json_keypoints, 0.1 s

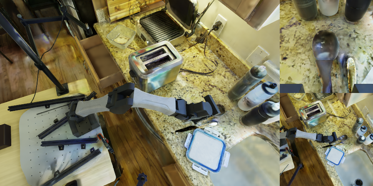R 566 -315 32, 77 -15 -62, -21 -98 -3, 20. Camera 156 -398 826, 22 40 -89, 88 -48 0
{"arm": {"points": [474.1, -298.0, 107.4, 570.4, -295.9, 33.1, 562.0, -334.9, 31.9]}}

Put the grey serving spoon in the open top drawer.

{"arm": {"points": [463.8, -300.2, 138.9, 559.9, -309.6, 66.9, 555.7, -329.2, 66.6]}}
